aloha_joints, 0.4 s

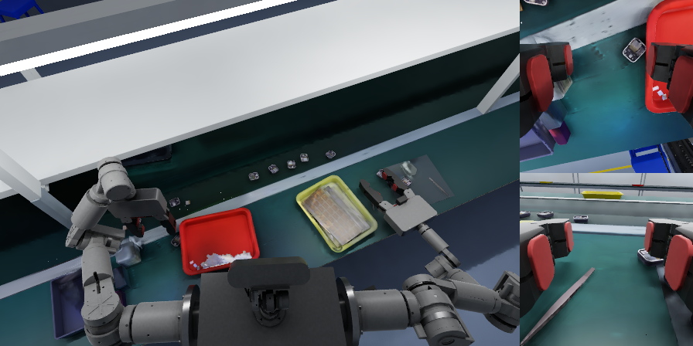R joints -113 20 75 -86 -149 34 -152, 608 -521 54, 91 38 -17, 39 -92 2, 106. L joints -149 -63 127 -111 -73 133 -66, 377 426 122, -3 0 -100, -2 -100 0, 106. Camera -115 13 1293, 53 -1 -85, -5 -100 -2
[-2.599, -1.091, 2.211, -1.935, -1.278, 2.323, -1.144, 1.00, -1.969, 0.353, 1.302, -1.505, -2.607, 0.601, -2.651, 1.00]

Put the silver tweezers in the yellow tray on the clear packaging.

[-2.605, -1.096, 2.214, -1.926, -1.274, 2.322, -1.141, 1.00, -2.250, 0.284, 1.491, -1.511, -2.598, 0.771, -2.617, 1.00]
